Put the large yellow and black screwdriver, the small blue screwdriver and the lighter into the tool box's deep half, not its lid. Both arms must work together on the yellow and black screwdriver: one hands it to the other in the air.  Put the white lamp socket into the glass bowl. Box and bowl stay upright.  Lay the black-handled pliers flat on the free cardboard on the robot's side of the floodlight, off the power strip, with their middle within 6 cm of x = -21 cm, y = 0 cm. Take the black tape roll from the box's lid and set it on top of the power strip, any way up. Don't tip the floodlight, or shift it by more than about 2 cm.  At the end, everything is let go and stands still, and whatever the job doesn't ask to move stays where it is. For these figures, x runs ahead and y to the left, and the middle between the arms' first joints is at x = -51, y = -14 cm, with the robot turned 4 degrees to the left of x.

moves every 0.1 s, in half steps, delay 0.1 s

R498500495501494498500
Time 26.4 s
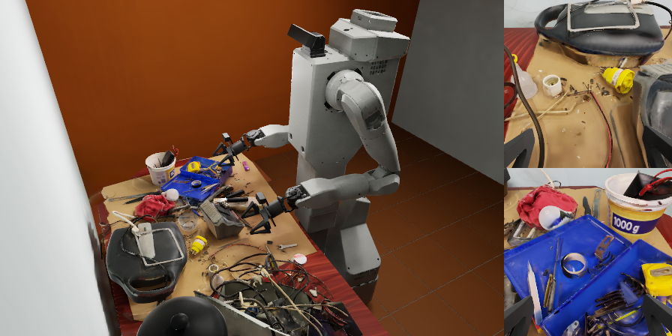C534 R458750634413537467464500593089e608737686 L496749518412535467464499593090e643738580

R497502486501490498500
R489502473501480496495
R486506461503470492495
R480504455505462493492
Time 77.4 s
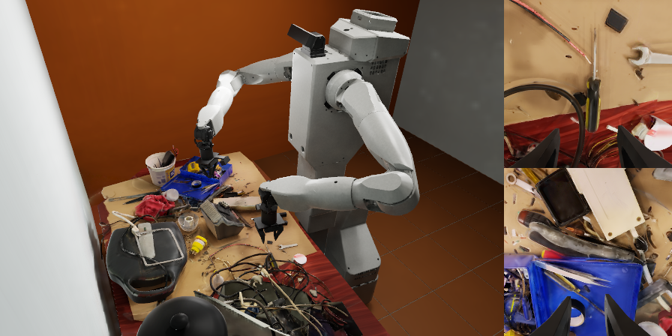C534 R449749604509599496457500410027e477683708 L522762508504600494596498529048e608671464

R385508565499510497500 L490558499501502504500
R394520560499510497500 L482544496
R440542532498508499500 L482516496
R483560507 L479502493500500506500
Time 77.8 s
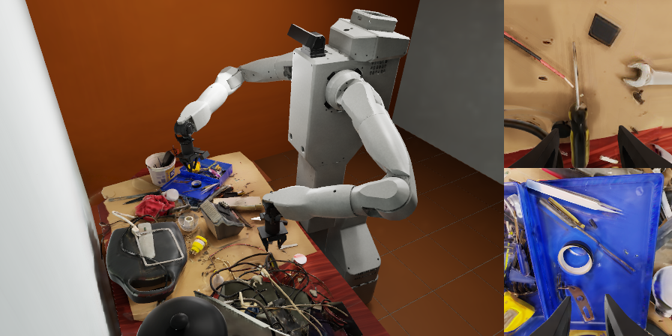C534 R428752617509599494450499413027e478681712 L522773509504600496596498527049e609675465

R511550493 L481494493
R515536493 L481490493
R504510495 L481488493
R494498498 L481488493
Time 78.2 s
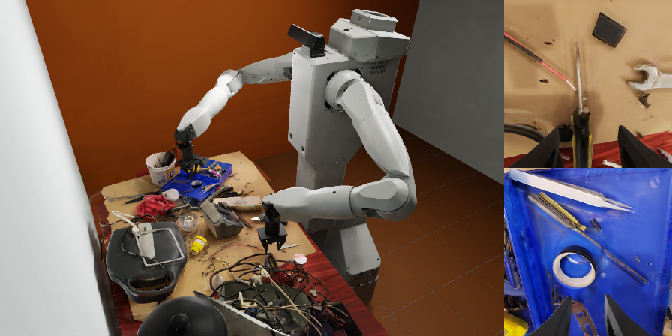C534 R431761615511599494452500413027e478684711 L522774509503600496596498527049e609676465

R494496498 L481488495
R495498496 L485490495
R494498498 L487492495
R494498498 L491494497
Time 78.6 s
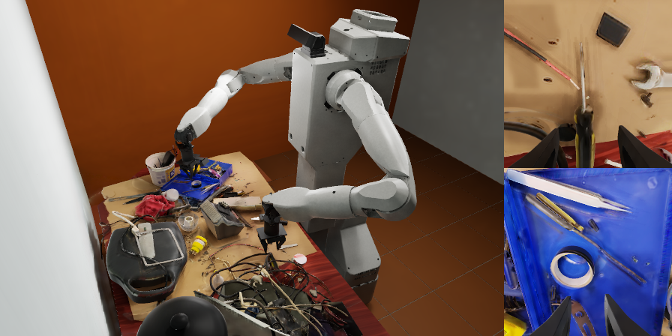C534 R431760615511599494451500413027e478684710 L521773508502600495596500527049e608676465

R496498499 L496496499
L497498501
hold
hold
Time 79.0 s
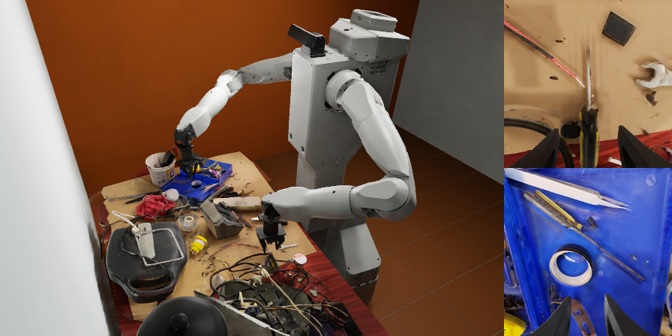C534 R430760615510599494451500413027e478684710 L520773508501600495596500527049e608676465

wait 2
R500504500 L502500501497500503479
R500510500 L502502501496500505479
R502524501 L507504505492500512490
R506538502 L513504507488500517500
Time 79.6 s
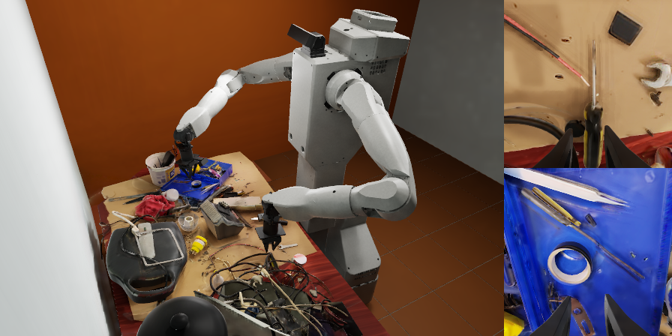C534 R429761615509599493451498413027e478684710 L519772507496600492596507527027e610676465

R511546500 L518510509487502519500
R517552500 L519516507486502521500
R515546499 L516532502492502510500
R511538498 L516548502
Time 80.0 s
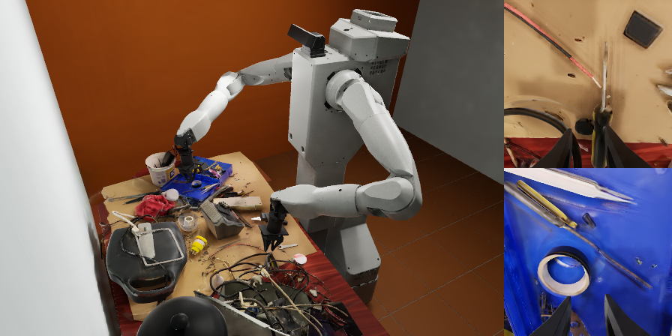C534 R430768615509599493451499413027e479687709 L520774508482597484594522525027e613676466

R510530497 L505542498
R509524499 L498532499
R511518500 L503520503
R508516501 L507516505e506514506
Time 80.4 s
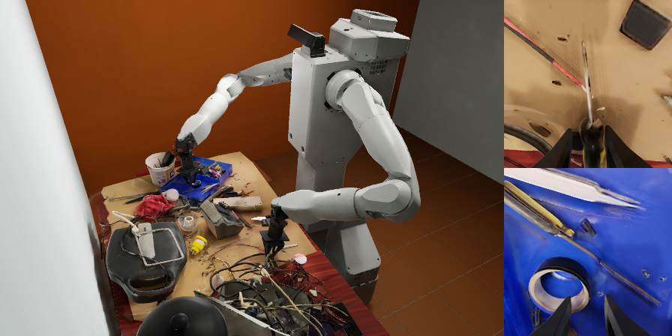C534 R430772615509599493451498413027e479688708 L519779507482597483594521525027e613678466

R508512503501500498473 L508512503500500500473e509512505
R509512503501500498473 L509510503500500500473
R509510503501500498488 L509508503501500498480
R508508503501500498494 L508508503501500498480
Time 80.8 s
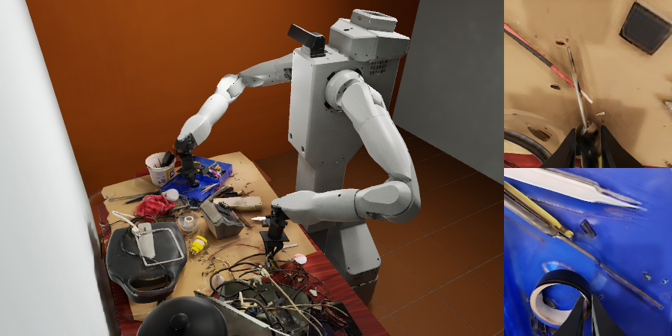C534 R430772615509599493451498413007e479689707 L519780507482597483594522525021e613679467

R508508501501500498494 L508508503501500498480
R508508501501500498494 L508506503
R508508503 L506506502
R506508502 L506506502
R506506502 L506506502
R506506502 L506506502
R506506502 L506506502
R504504501 L506506502
R504504501 L506506502
R504504501 L506504502
R504504501 L506506502
R504504501 L506506502
R504502501 L506504502
R504502501 L506506502
L506506502
L506504502
L506504502
L511506504502500494514
L518508504501500490505
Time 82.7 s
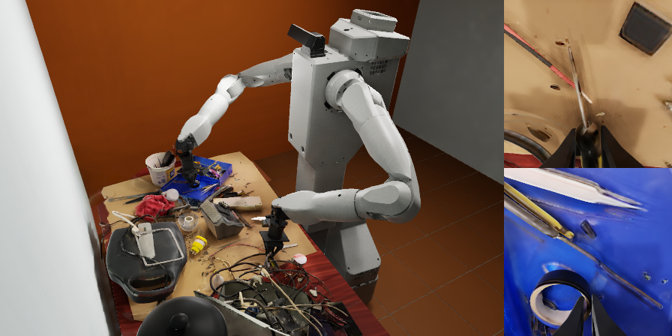C534 R430773614509599493451498413007e479689707 L519780507482597483594522525021e613679467

L525508501503500486505
L527506495504498484500
L526506492505498487500
L520506490503498491500
